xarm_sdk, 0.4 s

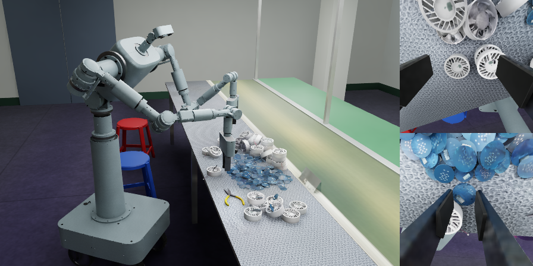R 543 -19 54, 0 0 -100, 53 -85 0, 29. L 448 421 135, -1 2 -100, 2 -100 -2, 88. Camera 999 -1675 866, -32 88 -34, 94 34 0
right.set_servo_cartesian([542.6, -19.4, 53.8, -179.8, -0.1, 31.8])
right.set_gripper_position(284)
left.set_servo_cartesian([448.1, 421.4, 135.1, -179.1, 0.7, 1.1])
left.set_gripper_position(848)

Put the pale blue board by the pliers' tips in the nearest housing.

right.set_servo_cartesian([487.7, -16.3, 48.7, -179.8, 0.0, 31.5])
right.set_gripper_position(241)
